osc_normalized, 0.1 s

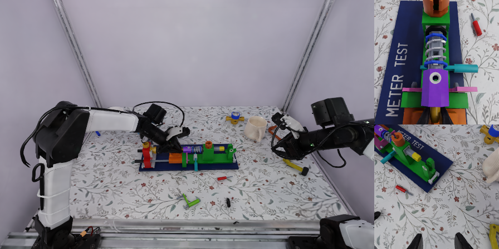R 249 -290 205, 50 44 -74, 66 -75 0, 33. L 345 55 82, 1 -71 -71, -100 -3 1, 9. Camera -173 6 660, 77 2 -64, 1 -100 -2

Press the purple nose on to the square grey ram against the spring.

[0.000, 0.000, 0.000, 0.000, 0.000, 0.000, 0.28, 0.002, -0.003, 0.003, -0.004, -0.004, 0.001, 1.00]
